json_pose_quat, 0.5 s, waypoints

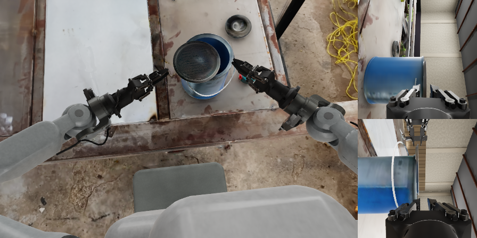R 471 -200 185, 71 71 0, 0 0 100, 18. L 468 10 172, 46 -89 0, 0 0 100, 23. Camera 117 9 848, 29 -3 -96, -11 -99 0
{"right": {"position": [0.471, -0.200, 0.185], "rotation": [0.271, 0.272, 0.652, 0.654], "gripper": 0.018}, "left": {"position": [0.468, 0.010, 0.172], "rotation": [0.687, 0.688, 0.166, 0.165], "gripper": 0.023}}

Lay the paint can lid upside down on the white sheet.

{"right": {"position": [0.438, -0.234, 0.205], "rotation": [0.272, 0.274, 0.653, 0.652], "gripper": 0.062}, "left": {"position": [0.459, 0.001, 0.172], "rotation": [0.690, 0.690, 0.155, 0.156], "gripper": 0.030}}
